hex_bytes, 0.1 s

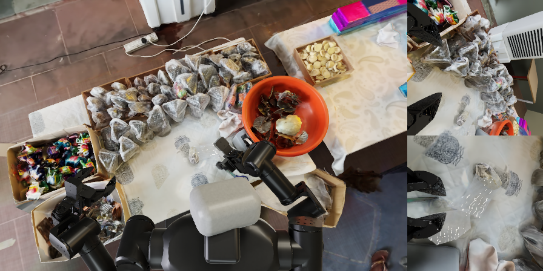R 77 1343 293, -28 92 25, 70 2 72, 35. L -406 1142 206, 30 59 75, 93 2 -38, 92. Camera 1381, -1 96 30, 100 1 0

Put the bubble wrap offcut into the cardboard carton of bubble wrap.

81C82680E8437A17354B4800800800800800800000
